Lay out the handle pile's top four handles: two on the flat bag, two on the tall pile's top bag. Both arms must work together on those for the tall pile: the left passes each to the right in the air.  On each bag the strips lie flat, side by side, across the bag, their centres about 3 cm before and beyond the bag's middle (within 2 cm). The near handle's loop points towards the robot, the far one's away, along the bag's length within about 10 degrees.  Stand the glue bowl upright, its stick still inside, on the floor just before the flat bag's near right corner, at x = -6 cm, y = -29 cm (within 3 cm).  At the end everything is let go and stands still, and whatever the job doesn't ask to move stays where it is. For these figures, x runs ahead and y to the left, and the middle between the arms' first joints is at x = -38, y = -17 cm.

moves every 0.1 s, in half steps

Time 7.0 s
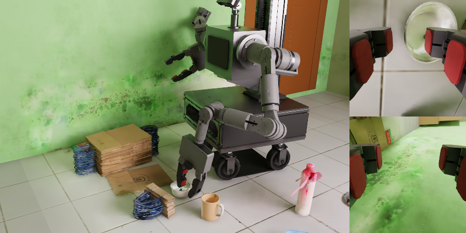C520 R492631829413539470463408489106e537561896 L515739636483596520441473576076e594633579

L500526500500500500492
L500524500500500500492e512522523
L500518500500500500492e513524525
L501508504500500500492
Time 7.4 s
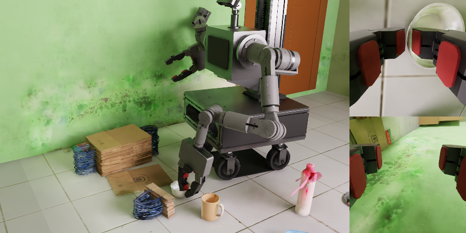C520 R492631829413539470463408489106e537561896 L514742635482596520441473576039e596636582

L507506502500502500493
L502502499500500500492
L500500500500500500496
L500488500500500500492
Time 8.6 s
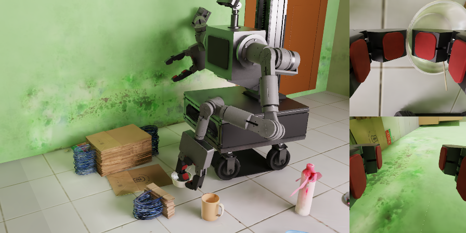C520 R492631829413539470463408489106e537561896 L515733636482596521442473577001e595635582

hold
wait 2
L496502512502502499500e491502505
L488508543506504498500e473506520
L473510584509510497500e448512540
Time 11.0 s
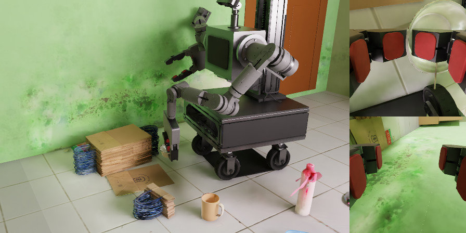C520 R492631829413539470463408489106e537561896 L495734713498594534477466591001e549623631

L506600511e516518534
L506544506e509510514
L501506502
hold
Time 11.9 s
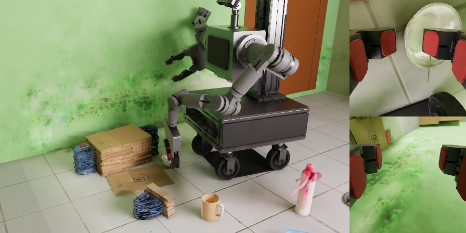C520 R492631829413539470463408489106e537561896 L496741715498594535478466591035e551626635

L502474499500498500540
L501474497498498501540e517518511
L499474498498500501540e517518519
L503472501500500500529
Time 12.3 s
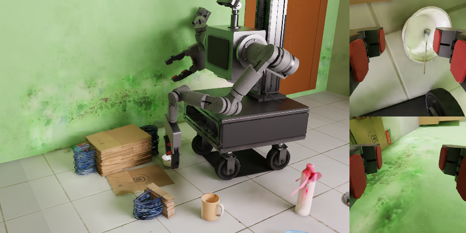C520 R492631829413539470463408489106e537561896 L496735715498594534477467591099e553628636

L500476500500500500512
L499478498
L502474499
L502472499e505504509
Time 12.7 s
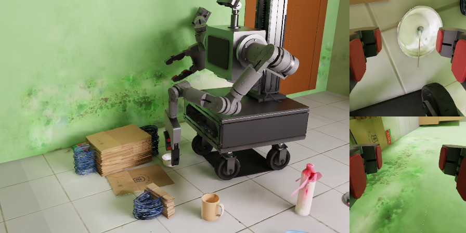C520 R492631829413539470463408489106e537561896 L496729715498594534477466591106e553627636

L500472500e504504511
L500472500
L500472500
L500474500
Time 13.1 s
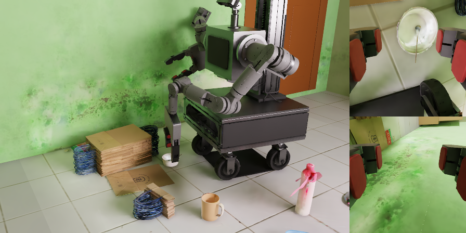C520 R492631829413539470463408489106e537561896 L496724714498594534477467592106e553627636

L500472500
L500484500
L500496500
hold
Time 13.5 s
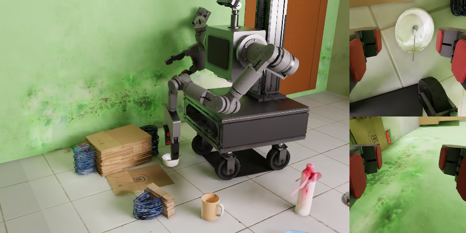C520 R492631829413539470463408489106e537561896 L495721714497594534477467591106e552626636

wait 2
L501500496499498498500e499500498
L499502485499492496500e500500494
L494502470499484496500e503504484
L491502457498476494500e503506478
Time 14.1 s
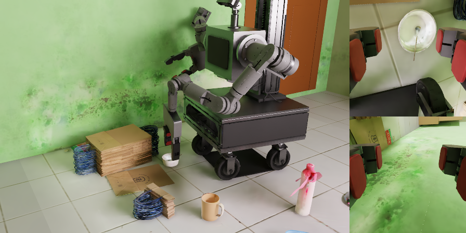C520 R492631829413539470463408489106e537561896 L495721711498594533469468589106e552627634

L490504442497470491500e503504473
L487504428496462489500e502502470
L485502416494456489500e504504463
L484500408493452487500e505502460
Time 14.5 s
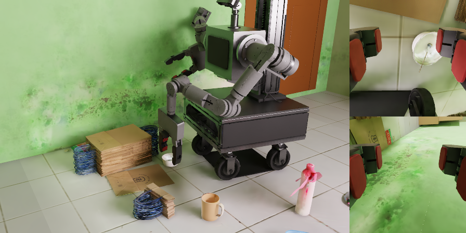C520 R492631829413539470463408489106e537561896 L492721696496596529441474577106e554628627

L484498400493446487500e505502456
L484494389494442489500e510502450
L485490386494442489500e512502449
L488490381492440490500e510496450
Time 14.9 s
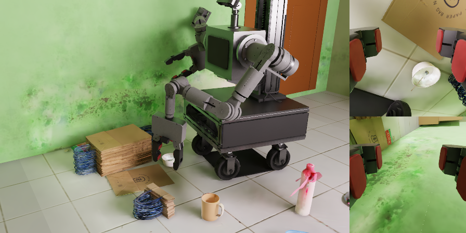C520 R492631829413539470463408489106e537561896 L489720672493597523412483545106e555628617

L486484378493436492500e511496447
L489482379494436494500e514496449
L490476376494436494500e514492449
L494474381494440496500e512490451
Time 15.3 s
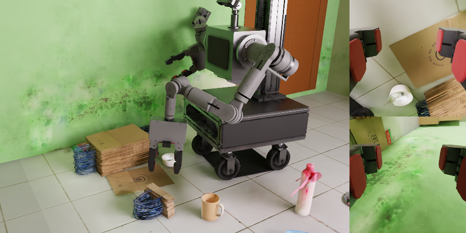C520 R492631829413539470463408489106e537561896 L486716646489598514401489500106e558627606

L498472386495442498500e516492454
L500472392495444498500e514490457
L500470398496446499500e515490459
L502470410496452501500e514490463
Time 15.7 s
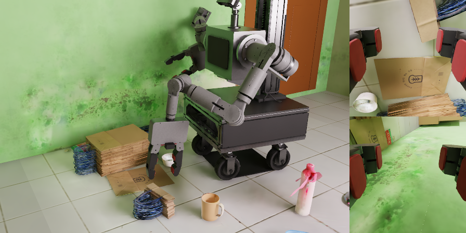C520 R492631829413539470463408489106e537561896 L486709624486599506409490461106e561625597

L505472418496458501500e514492467
L504476433496464501500e511492473
L503480444499470503500e511492477
L502486459499480503500e509496484
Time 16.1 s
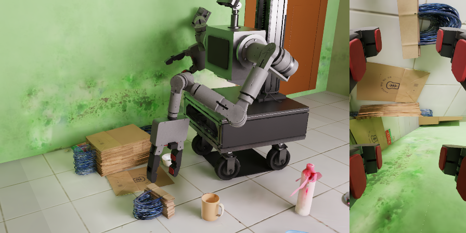C520 R492631829413539470463408489106e537561896 L486704610484599501422487439106e563623592

L503494478498490501500e504496492
L502498493e499498498
hold
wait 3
R499506503e506500500
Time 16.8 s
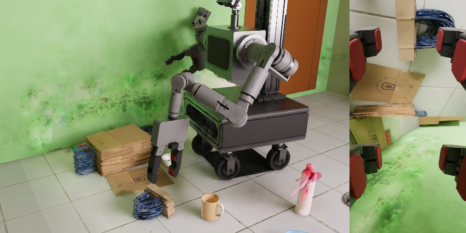C520 R492631829413538470463408490106e538562896 L487704608484599500423487437106e564623591

R494520508498508501500e526502501
R487540517498516501500e554506504
R476558528494524500500e577514500
R466574535489532500500e595526498
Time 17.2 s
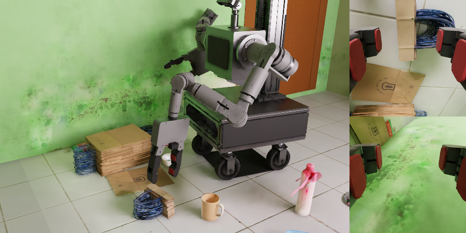C520 R489641833409538481462408497106e550564896 L487704608484599500423487437106e564623591

R458590536480540498500e611546490
R447602536469546496500e620568479
R440606523457548494500e615586466
R431606503445552494500e612610450
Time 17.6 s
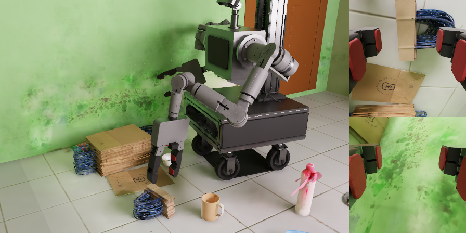C520 R477663839408539502464413534106e573579890 L487704608484599500423487437106e564623591

R424602472433550496500e596628434
R415588439421546498500e578636419
R405564406413538501500e555634410
R400534380412530504500e534628403
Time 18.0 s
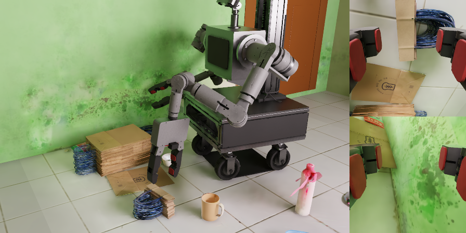C520 R459679824410544506481450584106e588606874 L487704608484599500423487437106e564623591

R400504368415524505500e516616401
R404476368422518507500e503600406
R421462384434510506500e495576419
R438458409450506507500e493552439
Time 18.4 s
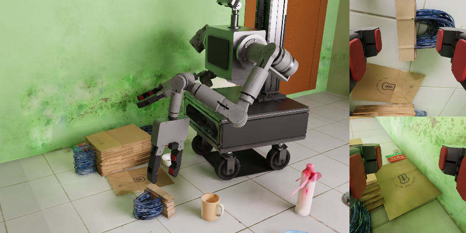C520 R441674798408540494493499600106e589625856 L487704608484599500423487437106e564623591

R464470447470502504500e494530464
R487486481488500502500e496510489
hold
hold
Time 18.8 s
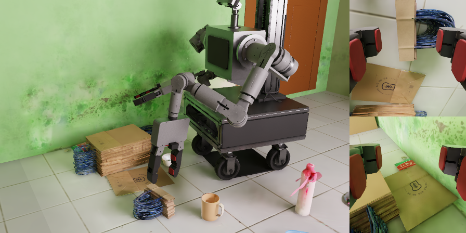C520 R437671794408538491494509599106e589628853 L487704608484599500423487437106e564623591

hold
hold
R496500499497502499500e496506495
R488504496493504498500e485514495
R476508492484506497500e473524495
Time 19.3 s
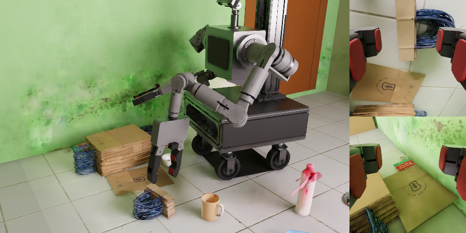C520 R436672794408538492496513599106e586630852 L487704608484599500423487437106e564623591

R464508489475510496500e458532496
R455512482468512494500e443540495
R448514474465512491500e430544493
R441514466461512491500e416546491
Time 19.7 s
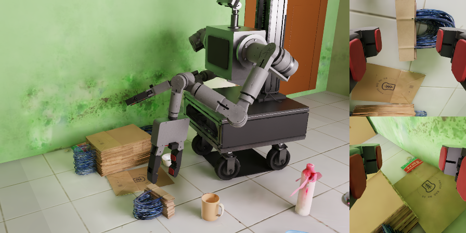C520 R426675790409541490506536593106e573638850 L487704608484599500423487437106e564623591

R438514458457512488500e407542490
R434512451457512486500e395538486
R436510444458512483500e388532483
R438506439460510482500e383522482
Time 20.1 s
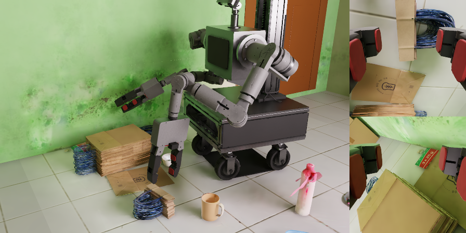C520 R413678779413547484519561577106e552645847 L487704608484599500423487437106e564623591

R441498434459508481500e381512483
R446494437463508479500e381502483
R452488436467508480500e383492482
R458484443472506480500e390484484
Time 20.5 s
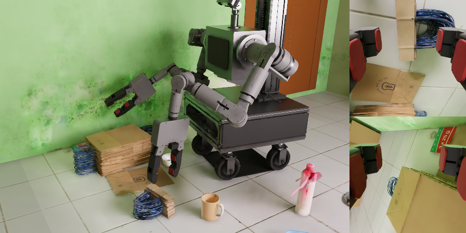C520 R402676765420554475533575557106e528646844 L487704608484599500423487437106e564623591

R466476446474506482500e401478484
R473476454478506480500e410472485
R480476461481504483500e420470490
R486476471486504486500e437470495
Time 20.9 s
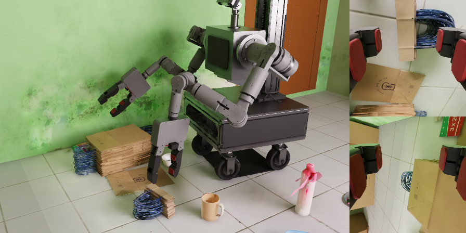C520 R397671756426560470545578544106e510640841 L487704608484599500423487437106e564623591

R492478477490502489500e449474493
R495484485493502492500e464480496
R497492492496502495500e480488497
Re493496498
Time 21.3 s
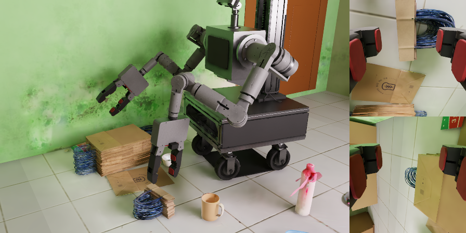C520 R396669753429562468550577540106e503637840 L487704608484599500423487437106e564623591

hold
hold
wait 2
R500500500499500498500e498500501
R503502497494504496500e499500496
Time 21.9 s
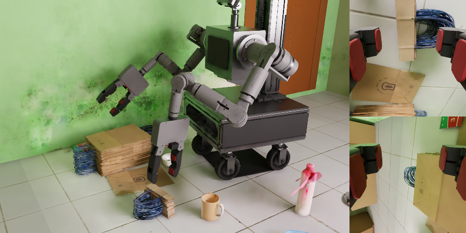C520 R397669753429563468551577539106e503637840 L487704608484599500423487437106e564623591

R507504491488508491500e497502492
R511508488485512486500e495502485
R516508484481516483500e493502479
R522508477476518479500e492502477
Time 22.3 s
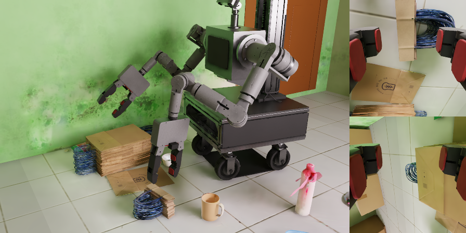C520 R399671750433566467562575524106e502637837 L487704608484599500423487437106e564623591

R526510472472520476500e491502475
R531512468471524472500e489502470
R538510463468526469500e489500464
R543508459466526465500e489500464
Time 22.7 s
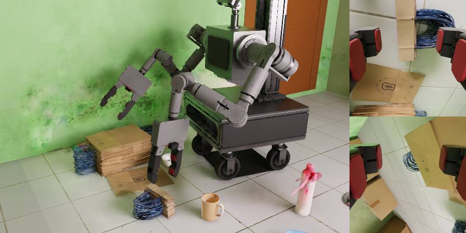C520 R406673744441572462579562495106e500637831 L487704608484599500423487437106e564623591

R551508452468528463500e488498460
R558506448467530461500e487496458
R562502446468530458500e490496459
R570500446470528458500e489496457
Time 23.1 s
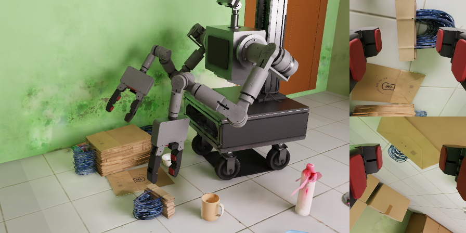C520 R419674733455578456588532465106e498636822 L487704608484599500423487437106e564623591

R575496442469528456500e491496457
R579494442473528454500e492494454
R582488443476526456500e490490453
R584484445480524456500e493490456
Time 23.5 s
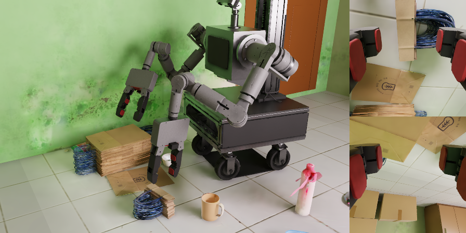C520 R435673722471581449582494444106e496635813 L487704608484599500423487437106e564623591

R586484448482524455500e491488457
R586482455485522457500e494490460
R583478460488520460500e494488460
R582476462490518461500e495486462
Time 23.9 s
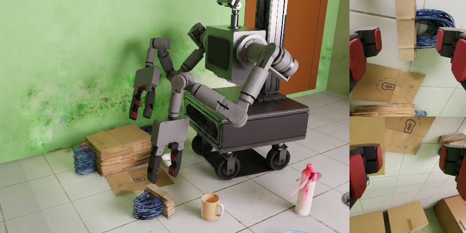C520 R453669712488582444565464433106e495633804 L487704608484599500423487437106e564623591

R579476466494514464500e495486463
R573478472495512468500e497488467
R568478476496512472500e500490470
R560480483500510475500e500490475
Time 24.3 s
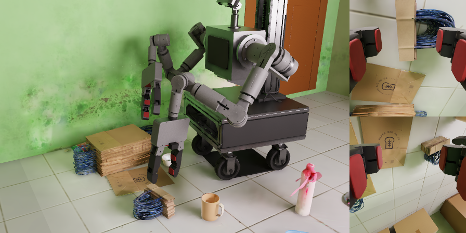C520 R467665707501582442548449429106e495631798 L487704608484599500423487437106e564623591

R550482486499508479500e498490477
R539486490498506484500e500494483
R529490492500504487500e500494487
R518494496500502494500e497494492
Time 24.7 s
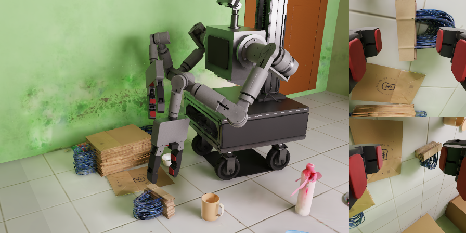C520 R474662705507581442539444427106e495629795 L487704608484599500423487437106e564623591

R508496497e499498496
hold
hold
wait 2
L495524504502498499500e502506506
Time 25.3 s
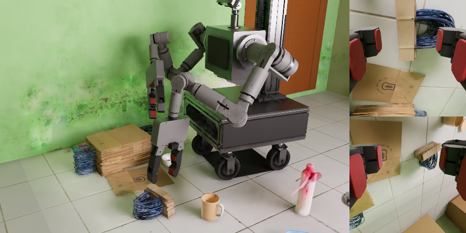C520 R475662705507581442538444427106e495629794 L486705608484599500424487437106e564624591

L482580515e507522519
L480622520500496500500e511532530
L486602515e511528526
L496546508e505512513
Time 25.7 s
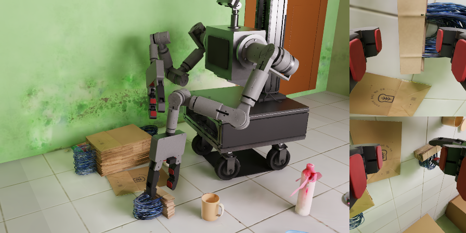C520 R475662705507581442538444427106e495629794 L484724611485599500425488435106e566628595

L498510501
hold
hold
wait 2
L498502501e496498501
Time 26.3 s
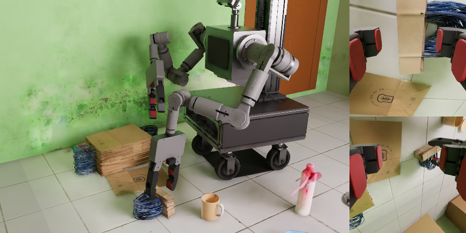C520 R475662705507581442538444427106e495629794 L484725611484599500425488435106e566629595

L494504500e495498504
L494504500e493498505
L497502499e496498501
L499502498
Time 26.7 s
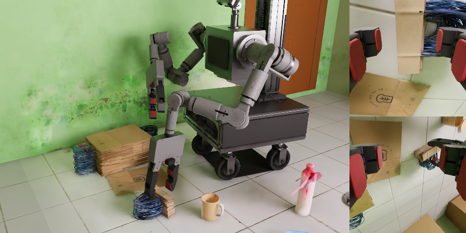C520 R475662705507581442538444427106e495629794 L483725611484599500425488435106e566628596

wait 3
L500500500500500500495
L500500500500500500495
L500500500500500500495
L500500500500500500495
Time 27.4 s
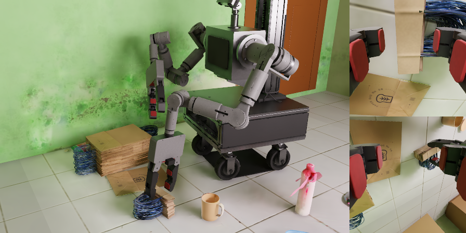C520 R475662705507581442538444427106e495629794 L483725611484599500425488435096e566628596

L500500500500500500495
L500500500500500500495
L500500500500500500495
L500500500500500500495
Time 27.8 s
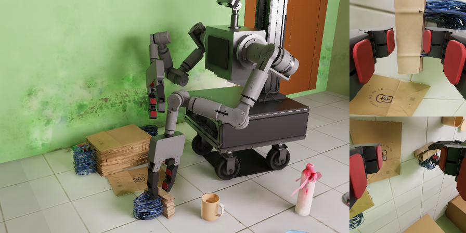C520 R475662705507581442538444427106e495629794 L483725611484599500425488435070e566628596

L500500500500500500495
L500500500500500500495
L500500500500500500495
L500500500500500500495
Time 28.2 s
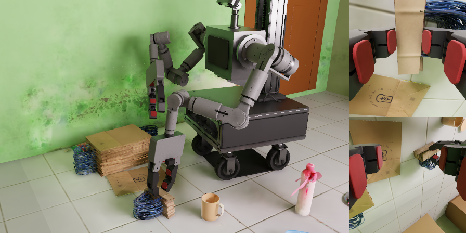C520 R475662705507581442538444427106e495629794 L483725611484599500425488435052e566628596

L500500500500500500495
L500500500500500500495
L500500500500500500495
L500500500500500500495
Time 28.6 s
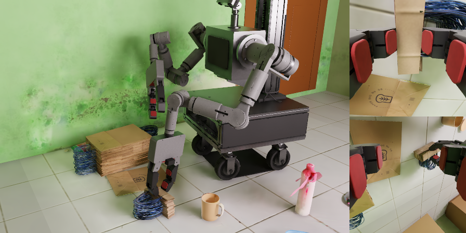C520 R475662705507581442538444427106e495629794 L482725611484599500425488435032e566628596

L500500500500500500495
L500500500500500500495
L500500500500500500495
L500500500500500500495
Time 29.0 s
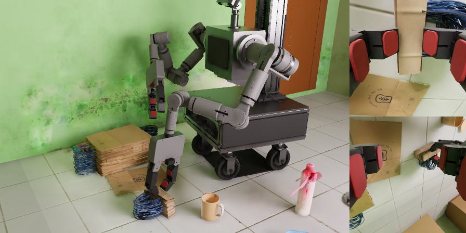C520 R475662705507581442538444427106e495629794 L482725611484599499425487435020e566628596

L500500500500500500495
L500500500500500500495
L500500500500500500495
L500500500500500500495
L500500500500500500508
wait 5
L498474505e490492501
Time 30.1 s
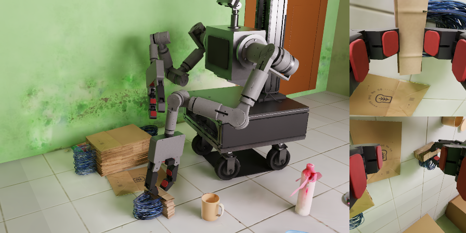C520 R475662705507581442538444427106e495629794 L483724611484599499425487435019e565628596

L495420515e475476500
L496384518e463464498
L498402513e470468498
L502458506e487486500
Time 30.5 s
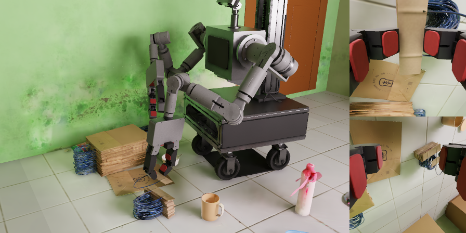C520 R475662705507581442538444427106e495629794 L481706614483599500425487435019e560623595

L503492501
hold
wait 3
L501502502e499500503
L503504508502504499500e499500503
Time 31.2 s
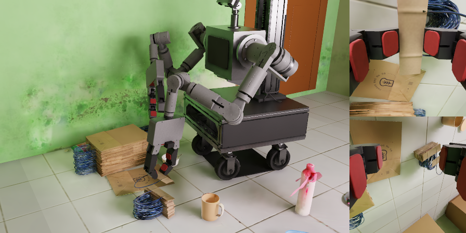C520 R475662705507581442538444427106e495629794 L482705614484599500425487435019e560623596

L505506513504508499500e501502502
L507510519504512499500e503504503
L507514527506516498500e503506503
L510514535508520497500e505508502
